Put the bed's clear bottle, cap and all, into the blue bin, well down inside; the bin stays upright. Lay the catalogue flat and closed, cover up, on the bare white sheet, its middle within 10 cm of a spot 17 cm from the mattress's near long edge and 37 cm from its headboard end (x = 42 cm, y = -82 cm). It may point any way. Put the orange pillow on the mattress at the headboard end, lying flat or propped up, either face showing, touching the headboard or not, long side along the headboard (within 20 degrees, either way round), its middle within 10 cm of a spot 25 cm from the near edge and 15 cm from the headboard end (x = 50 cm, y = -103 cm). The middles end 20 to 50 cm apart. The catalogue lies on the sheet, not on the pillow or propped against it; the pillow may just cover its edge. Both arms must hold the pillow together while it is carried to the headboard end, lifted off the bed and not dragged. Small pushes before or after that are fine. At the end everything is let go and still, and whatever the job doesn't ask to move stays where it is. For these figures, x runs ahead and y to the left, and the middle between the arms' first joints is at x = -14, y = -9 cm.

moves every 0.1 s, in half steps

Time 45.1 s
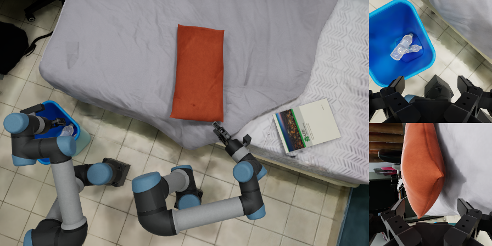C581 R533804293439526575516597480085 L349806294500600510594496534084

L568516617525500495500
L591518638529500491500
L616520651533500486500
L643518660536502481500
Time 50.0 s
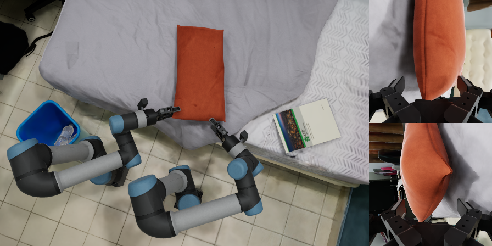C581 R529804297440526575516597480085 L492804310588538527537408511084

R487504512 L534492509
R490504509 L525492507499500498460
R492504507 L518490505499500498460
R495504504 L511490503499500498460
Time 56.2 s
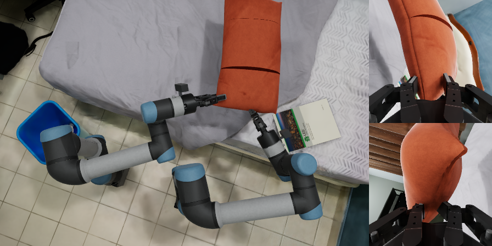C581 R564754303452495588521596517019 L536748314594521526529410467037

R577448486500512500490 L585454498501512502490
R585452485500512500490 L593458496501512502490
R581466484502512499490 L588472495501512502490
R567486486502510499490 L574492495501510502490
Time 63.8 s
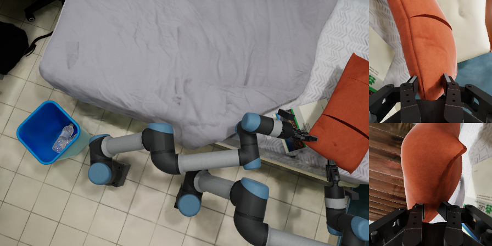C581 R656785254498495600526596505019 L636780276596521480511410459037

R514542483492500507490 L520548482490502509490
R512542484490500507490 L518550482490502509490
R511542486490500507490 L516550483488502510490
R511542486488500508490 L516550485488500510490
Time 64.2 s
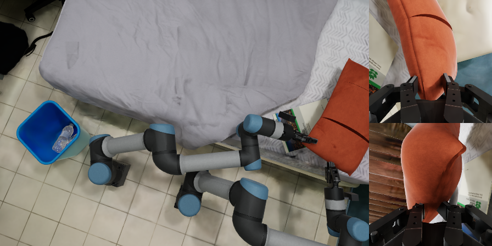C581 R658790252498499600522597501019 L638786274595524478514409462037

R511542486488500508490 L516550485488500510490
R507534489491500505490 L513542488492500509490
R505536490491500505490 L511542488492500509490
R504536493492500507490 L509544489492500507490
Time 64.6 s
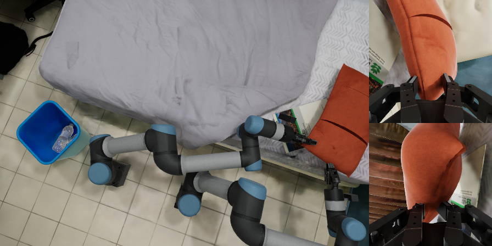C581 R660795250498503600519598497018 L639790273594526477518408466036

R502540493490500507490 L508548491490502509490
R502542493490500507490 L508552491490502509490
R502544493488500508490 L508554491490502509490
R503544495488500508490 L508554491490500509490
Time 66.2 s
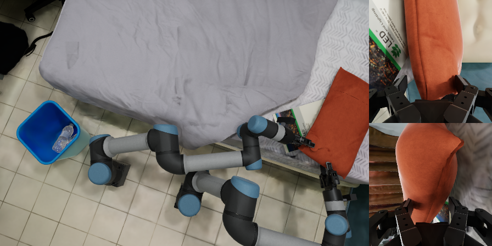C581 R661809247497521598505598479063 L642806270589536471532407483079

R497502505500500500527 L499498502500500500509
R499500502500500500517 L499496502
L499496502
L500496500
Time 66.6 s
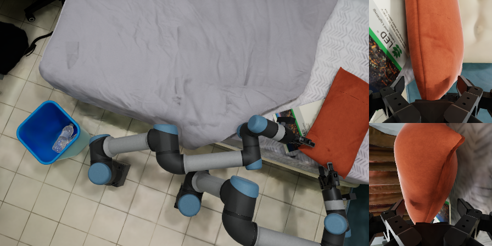C581 R661809248496521598505598479085 L642806270589536471532407483085

L500496500
L500496500
hold
hold
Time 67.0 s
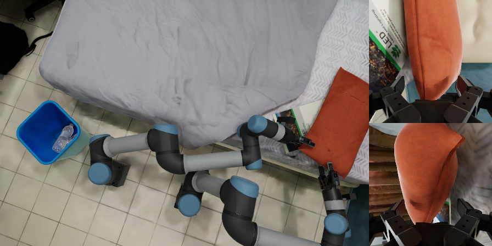C581 R661809248497521598505598479085 L641806270589535471531407483085

hold
hold
R500500487 L488500503
R501498477 L477500507
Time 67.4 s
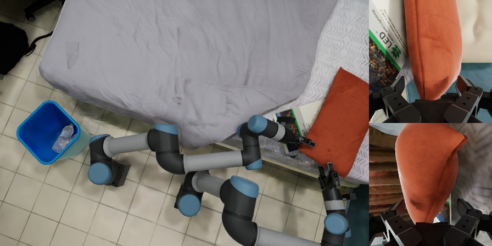C581 R661808248497521598505598479085 L641806270589535471532407483085

R502498464 L465498510
R502498458 L458492512
R503500453 L452488514
R504500451 L450486515
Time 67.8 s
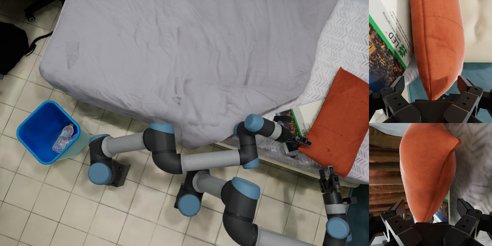C581 R661808243497521598506598479085 L637807272589536471532407483085

R504500449 L448484515
R504500449 L448484513
R502502458 L455484511
R504454470 L431458529
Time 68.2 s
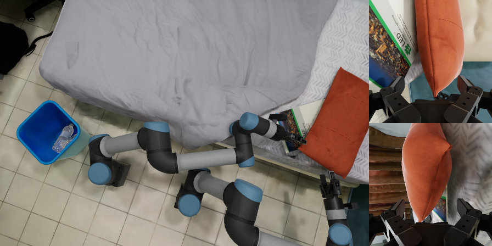C581 R661807238497521598506598479085 L632807274589536471532407483085

R503406480 L407434546
R503384489 L381410564499494498500
R502402493 L399420555
R501408496 L387412561501490498500
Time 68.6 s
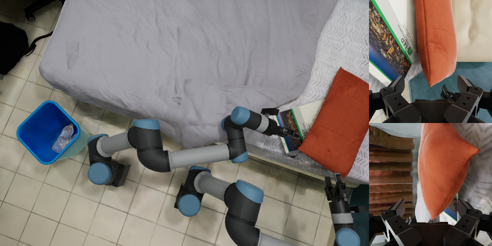C581 R661795237497521598506598479085 L621799280589536472532407483085

R498414513488508495500 L379408565501488498500
R496410528475518493500 L367398573501484498500
R496430528475518493500 L392416559500486500500
R490424565467524489500 L385412563500484500500
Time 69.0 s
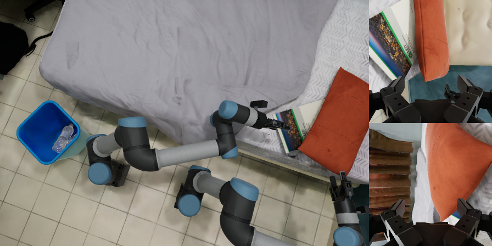C581 R661785239502528596506596472085 L607789288591536477533407485085

R484420594463528488500 L380408567500484500500
R484436588469524488500 L403426554500488500500
R479426611465528487500 L391418561500486500500
R475418626463530486500 L382412566499484498500
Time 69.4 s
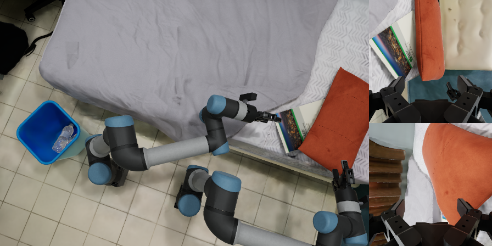C581 R660777249513542590507590457085 L595780295592536483534407486085

R472408644456534484500 L368402575499482498500
R476426616465528487500 L392420559499486498500
R476420622464530486500 L385416563500484500500
R475416628462532484500 L379412565500484500500
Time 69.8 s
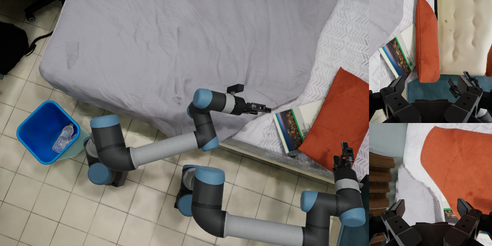C581 R657768265526555579506581442085 L582770303593535489534407489085

R473410641458536483500 L367402573500482500500
R478424615464528486500 L392420559500486500500
R478418621464530484500 L385416563500484500500
R477412628461532482500 L379412565500484500500
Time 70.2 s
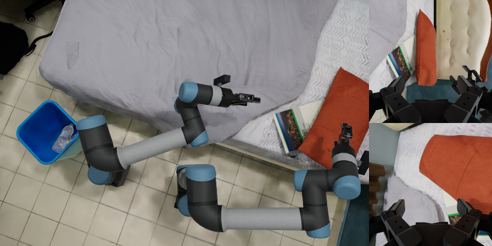C581 R654758280539565565503570429085 L569760311593535495535407491085

R475406641457534481500 L365404573500482500500
R482426614464528486500 L390422560500486500500
R479420621463530486500 L385418561500484500500
R484444588474522489500 L415440544500488500500
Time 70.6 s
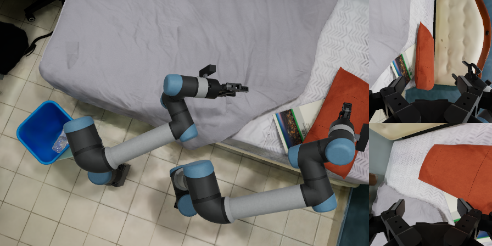C581 R651748295550572548497557418085 L555750319593536501536407493085

R489462562481516493500 L440456528499492498500
R494480537489510497500 L461470516
R497492520495504497500 L477480507
R501500510 L486486502
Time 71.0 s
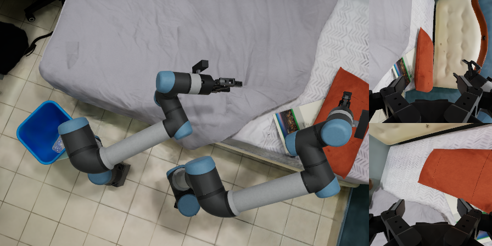C581 R650744300554573541494552415085 L550747322593535503536407494085

R502502506 L489490499
R503504503 L493492498
R502502501 L495496497
hold
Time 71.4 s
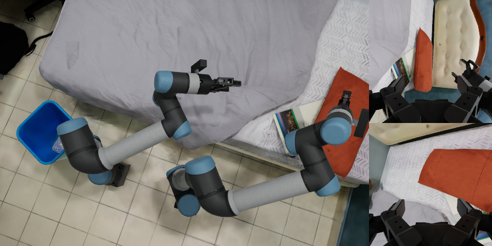C581 R650744301555573541494552415085 L549745322594535503535406494085

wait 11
R502508501498502501500
R512532505492506502500
R526568511484512503500
R541610519476520503500
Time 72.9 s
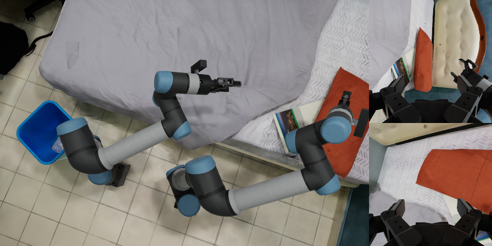C581 R651748301555574538492550414085 L549746322594535503535406494085

R554650528465528502500
R558684535458534498500
R556706540451538496500
R546718543445540489500
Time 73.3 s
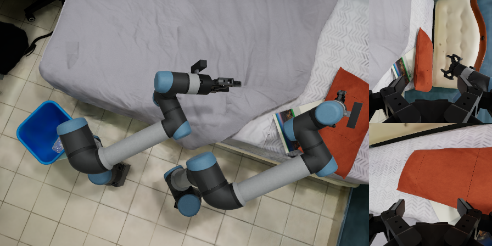C581 R658768304559579518480535409085 L549746322594535503535407494085

R532718545442540486500
R516708545440538480500
R501690546443536475500
R486666546446532472500
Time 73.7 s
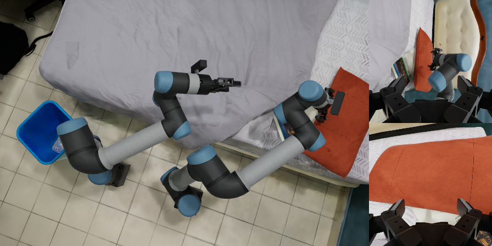C581 R661792308565575488467514407085 L549746322594535503535407494085

R477640542452526472500
R473610537459520475500
R477580530472514481500
R483552522481508487500
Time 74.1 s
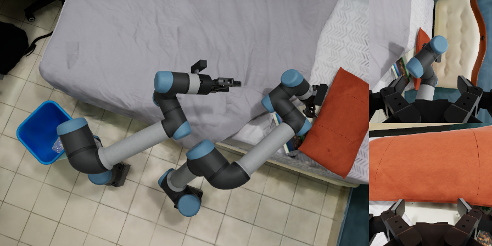C581 R659806312570565470459502409085 L549746322594535503535407494085

R490532515489504493500
R493520511494502495500
R496514507
R496510507
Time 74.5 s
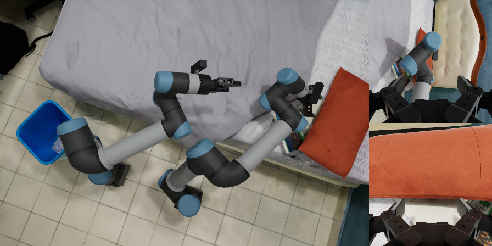C581 R658808313571562467457500410085 L549746322594535503535407494085

R498508507
R498506507
R499504504
hold
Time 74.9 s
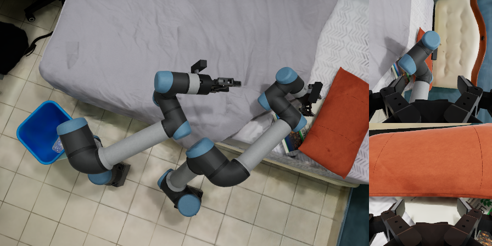C581 R658809314571561466457500410085 L549746322594535503535406494085

hold
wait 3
R511504495
R520510490
R530514487
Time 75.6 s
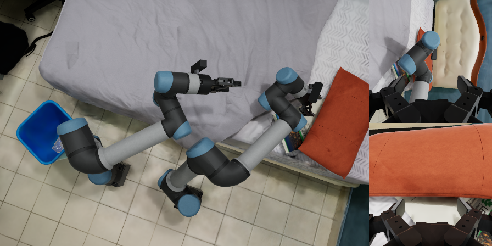C581 R659810314571561467458500409085 L549746322594535503535407494085

R537520483
R540522482
R542524481
R542524479
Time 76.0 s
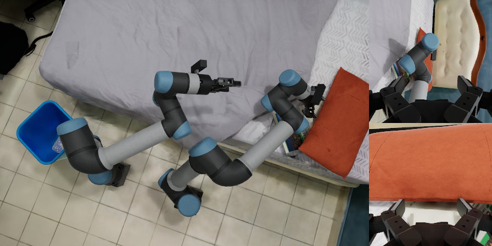C581 R663812312572561467458500409085 L549746322594535503535407494085

R543520477
R545514476
R546510474
R548506473
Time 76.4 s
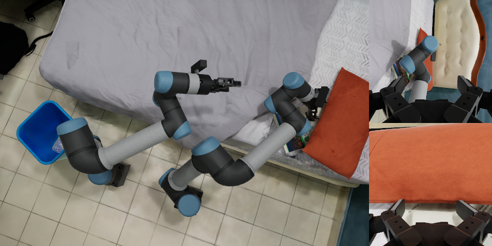C581 R668814310572561467458500409085 L549746322594535503535407494085

R548502471
R548500471
R548500471
R541498475
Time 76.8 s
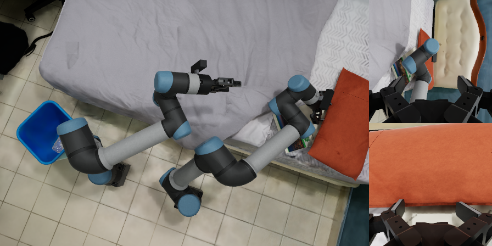C581 R673815307571562467458500409085 L549746322594535503535407494085

R541498475
R541498475
R544498472
R546498472
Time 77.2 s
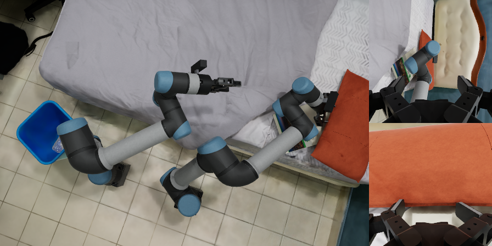C581 R677815304571562467458500409085 L549746322594535503535407494085

R548498471
R548498471
R548498471
R541498475
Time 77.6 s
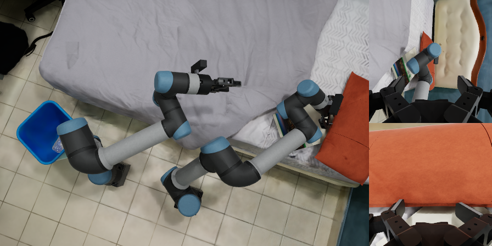C581 R682815302571562467458500409085 L549746322594535503535407494085

R539498476
R537498477
R528498481
R521498486
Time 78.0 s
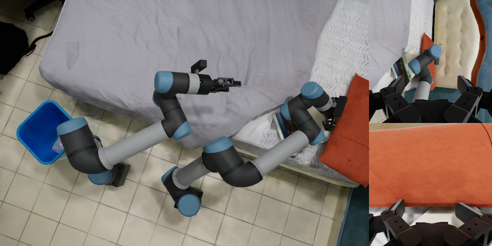C581 R686815300571562467458500409085 L549746322594535503535407494085

R491466498
R463434509
R439404518
R419380524
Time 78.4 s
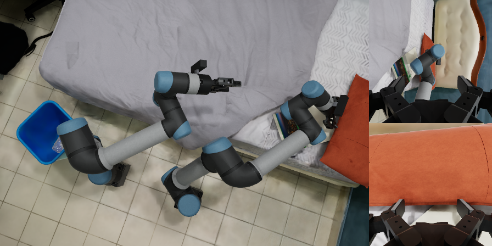C581 R684810300571562466457500410085 L549746322594535503535407494085

R409366529
R403358531
R401356531
R422386525
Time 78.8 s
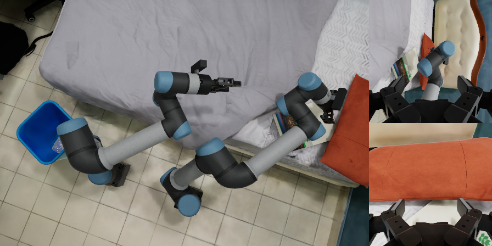C581 R673795304571562466457500410085 L549746322594535503535407494085

R421386523
R419382524
R412372526
R427396522
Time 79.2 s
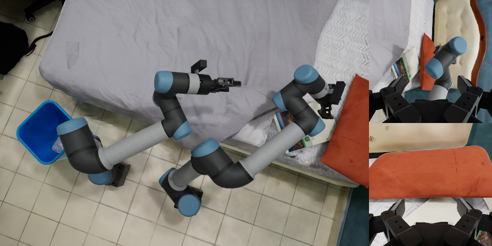C581 R665782307571562466457499410085 L549746322594535503535407494085

R446422514
R465450508
R478468504
R485478500
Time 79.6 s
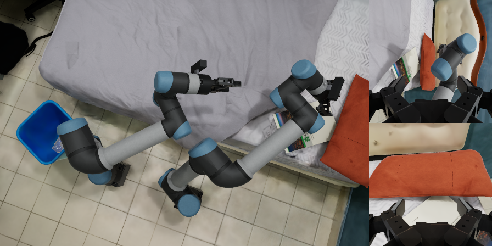C581 R660776308571562466457500410085 L549746322594535503535407494085

R489484499
R494490500
R498496499
hold
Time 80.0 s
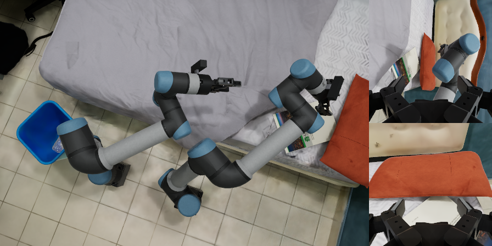C581 R659774308571561466457500410085 L549746322594535503535407494085

R502504499
R504506499
R504506501
R504506501
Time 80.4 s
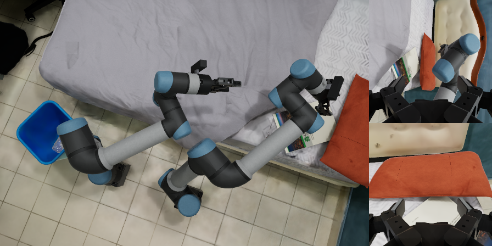C581 R659774308572561467457500409085 L549746322594535503535407494085

R504506499
R502506499
R502506499
R502506499
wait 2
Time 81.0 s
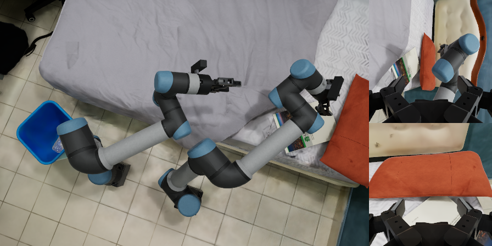C581 R659774308571561467457500409085 L549746322594535503535407494085

hold
hold
hold
hold
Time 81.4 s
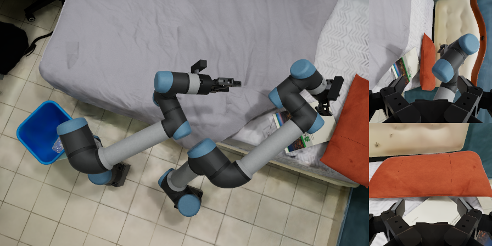C581 R659774308571561467457500410085 L549746322594535503535407494085

hold
hold
hold
hold
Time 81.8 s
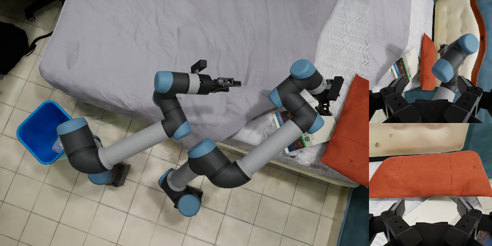C581 R659774308571561466457500410085 L549746322594535503535407494085

hold
hold
hold
hold
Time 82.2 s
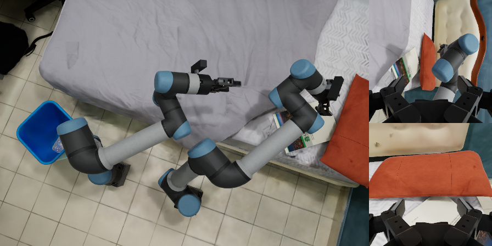C581 R659774308571561466457500410085 L549746322594535503535407494085

done
